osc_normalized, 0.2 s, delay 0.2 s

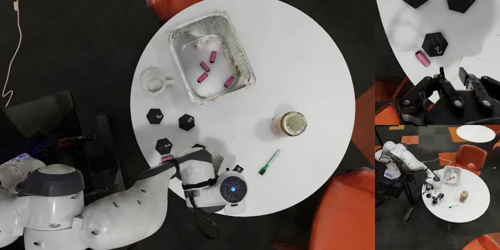R 675 -212 80, 7 -5 -100, 79 61 2, 37. Camera 564 -71 1207, 2 9 -100, 96 -28 0

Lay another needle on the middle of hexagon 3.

[0.043, 0.027, -0.043, 0.017, 0.020, -0.117, 0.17]
